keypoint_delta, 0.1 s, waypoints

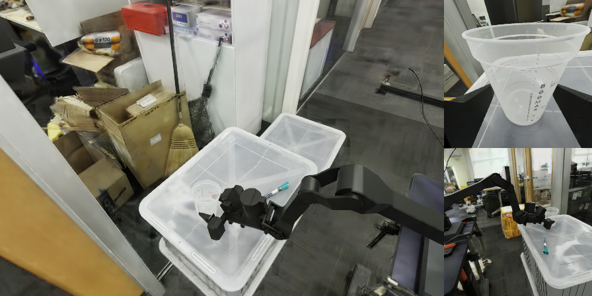R -75 668 412, -86 26 43, 48 14 87, 77. Camera 729, -3 70 71, 100 5 0

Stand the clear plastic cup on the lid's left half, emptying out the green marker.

R498508501503508500493486497
